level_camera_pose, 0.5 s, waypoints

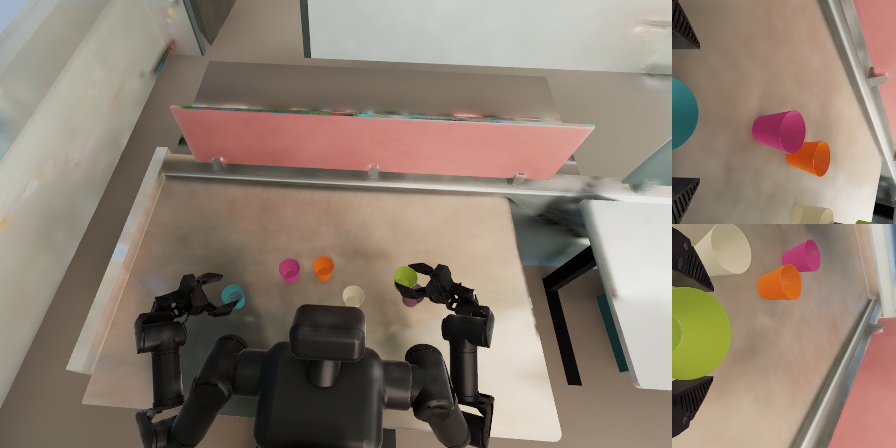R 244 1169 466, -64 57 51, 63 1 77, 79. L -354 1219 437, 65 58 49, 60 0 -80, 108. Camera 1341, 1 87 50, 100 -1 0
R561792367436557551563501577079 L412805359565558549560500420108

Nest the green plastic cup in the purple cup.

R572793361441558556569500572076
